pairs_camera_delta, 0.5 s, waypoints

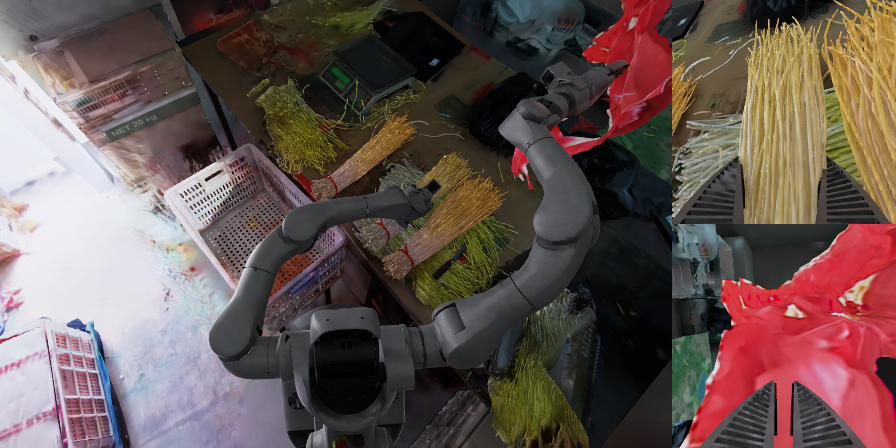R 744 -407 916, 83 -47 28, 5 -44 -90, 15. L 318 -103 1296, 34 -19 92, 67 73 -9, 80. Camera 1179, -1 -46 -89

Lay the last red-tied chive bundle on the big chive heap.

R: position x=+0 y=+0 z=+0 grip=-2 | L: position x=+1 y=-1 z=+0 rotation rx=+0.0 ry=+0.3 rz=-0.2 grip=-34
